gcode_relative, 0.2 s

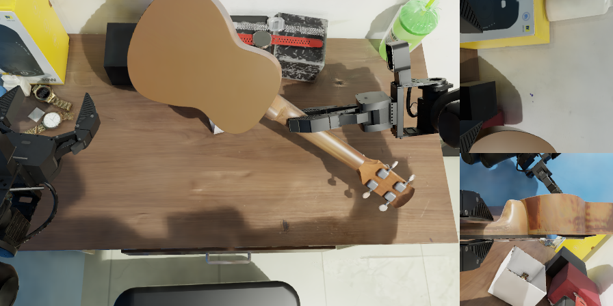R 451 -169 141, -4 96 -27, 63 -19 -75, 26. L 484 259 225, 96 -11 -27, -11 -99 -1, 108. Camera 158 10 867, 30 -6 -95, -3 -100 6

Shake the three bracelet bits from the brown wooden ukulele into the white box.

T1 G91 G1 X1.2 Y-7.0 Z2.7 A-5.5 B-11.1 C0.8 S0.0
